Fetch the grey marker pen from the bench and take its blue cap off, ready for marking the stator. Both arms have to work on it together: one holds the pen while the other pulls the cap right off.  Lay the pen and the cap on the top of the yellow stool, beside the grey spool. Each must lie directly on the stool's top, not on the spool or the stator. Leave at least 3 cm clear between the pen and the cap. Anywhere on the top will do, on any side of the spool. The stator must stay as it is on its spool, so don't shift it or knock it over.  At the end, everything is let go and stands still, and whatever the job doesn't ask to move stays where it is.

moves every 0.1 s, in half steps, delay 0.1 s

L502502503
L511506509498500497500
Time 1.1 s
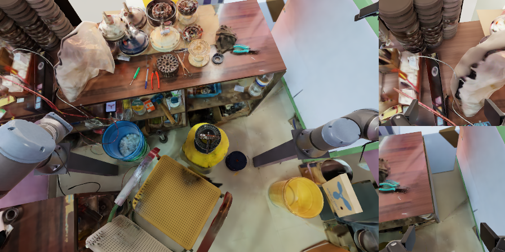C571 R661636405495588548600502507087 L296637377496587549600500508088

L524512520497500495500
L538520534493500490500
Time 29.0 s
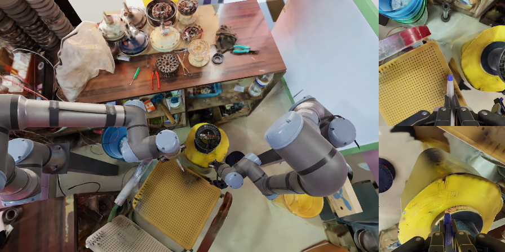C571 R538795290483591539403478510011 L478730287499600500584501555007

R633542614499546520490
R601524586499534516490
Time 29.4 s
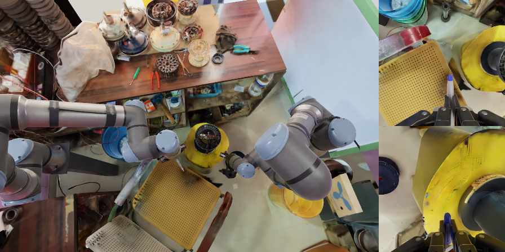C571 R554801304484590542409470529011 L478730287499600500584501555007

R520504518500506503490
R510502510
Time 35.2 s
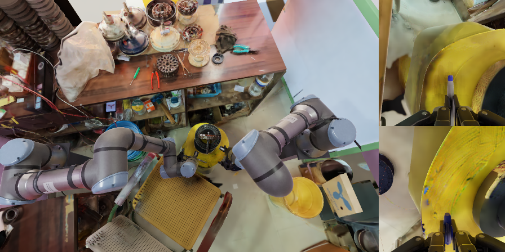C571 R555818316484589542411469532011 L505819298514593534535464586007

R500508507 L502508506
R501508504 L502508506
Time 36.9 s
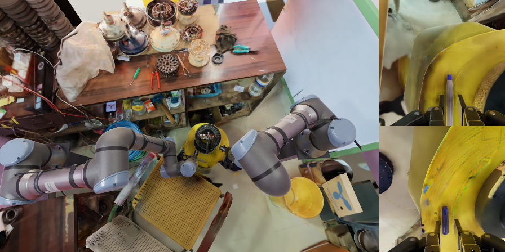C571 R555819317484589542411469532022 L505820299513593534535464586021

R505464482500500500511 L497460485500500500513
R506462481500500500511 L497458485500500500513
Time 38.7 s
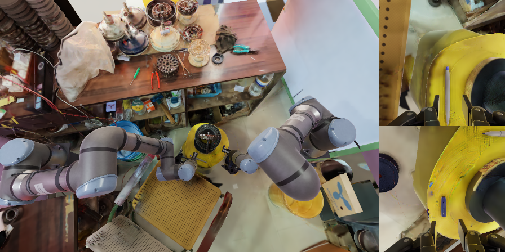C571 R558804309484589542411469532033 L503805293513593533536464586034

hold
hold
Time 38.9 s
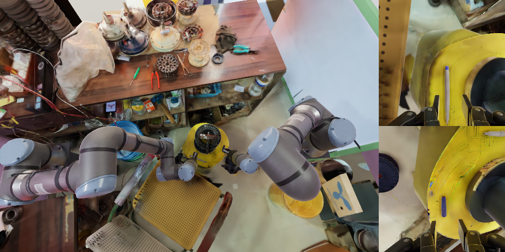C571 R558804309484589542411469532033 L503804293513593534535464586034

hold
hold
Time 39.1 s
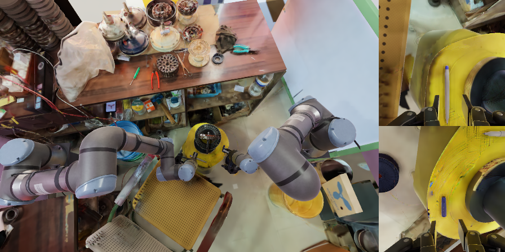C571 R558804309484589542411469532033 L503804293513593534535464586034

hold
hold
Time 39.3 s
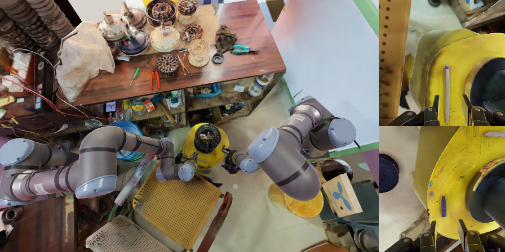C571 R558804309484589542411469532033 L503804293513593534535464586034

hold
hold
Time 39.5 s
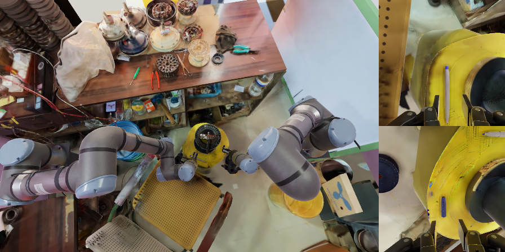C571 R558804309484589542411469532033 L503804293513593534535464586034

hold
hold
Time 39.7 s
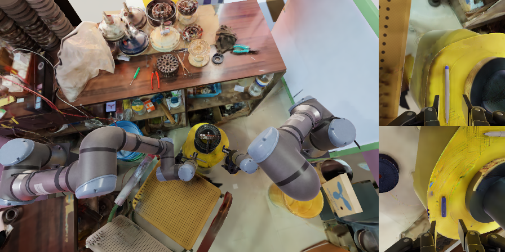C571 R558804309484589542411469532033 L503804293513593534535464586034

hold
hold
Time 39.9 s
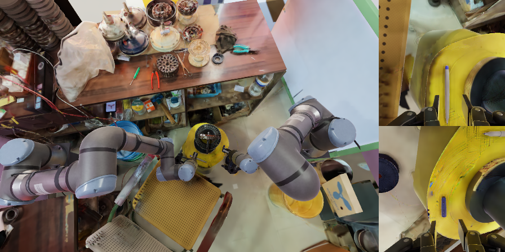C571 R558804309484589542411469532033 L503804293513593534535464586034

hold
hold
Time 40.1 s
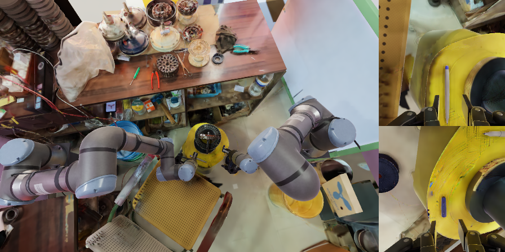C571 R558804309484589542411469532033 L503804293513593534535464586034

done
